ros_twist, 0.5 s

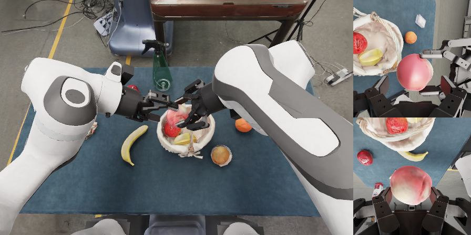R 378 -24 328, -4 71 -70, -100 -6 0, 63. L 374 16 332, 4 -76 -64, 5 -64 77, 85. Camera 138 -35 852, 39 4 -92, 2 -100 -3

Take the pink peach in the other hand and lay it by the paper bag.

right_twist: {linear: {x: 0.000, y: -0.001, z: 0.000}, angular: {x: 0.00, y: 0.00, z: 0.00}}
right_gripper: {position: 0.023}
left_twist: {linear: {x: 0.002, y: -0.024, z: -0.021}, angular: {x: 0.00, y: 0.00, z: 0.00}}
left_gripper: {position: 0.085}
